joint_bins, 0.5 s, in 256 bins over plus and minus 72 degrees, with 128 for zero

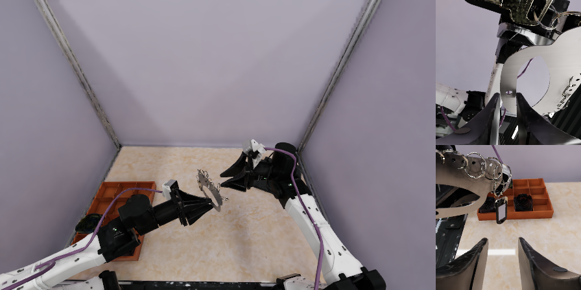R joints 13 75 71 0 -78 -2, 267 -78 365, -1 100 -1, 100 1 -7, 35. L joints -54 60 49 9 8 -112, 181 -28 368, 48 -88 -2, 36 17 92, 17. Camera -68 -52 857, 70 -1 -71, 1 -100 2

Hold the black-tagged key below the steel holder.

130 132 133 122 124 121 94 128 128 129 129 129 128 5
